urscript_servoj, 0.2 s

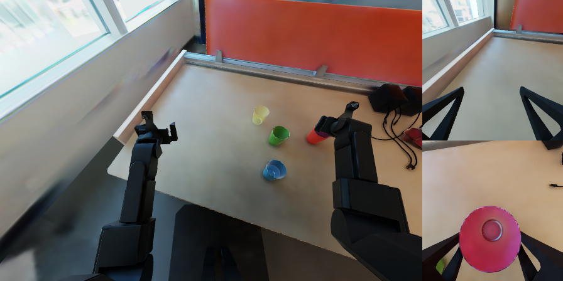R joints -11 22 -15 -80 -17 -11 57, 563 -499 112, 55 -31 -77, -49 -87 1, 77. L joints -5 -5 2 105 4 0 -33, 552 236 170, 92 2 -38, 2 -100 -1, 99. Torso joints 32. Base. Camera 217 23 612, 50 1 -86, -1 -100 -2
servoj([-0.1845, 0.3916, -0.2676, -1.3967, -0.2921, -0.1948, 1.0014]) # right
rq_move(59) # right
servoj([-0.0808, -0.0827, 0.0314, 1.8364, 0.0755, 0.0049, -0.5798]) # left
rq_move(2) # left
set_torso([0.032])
set_base([0.000, 0.000, 0.0000])

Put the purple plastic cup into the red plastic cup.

servoj([-0.1713, 0.3833, -0.2671, -1.3981, -0.2955, -0.1948, 1.0042]) # right
rq_move(87) # right
set_base([0.000, 0.000, -0.0007])
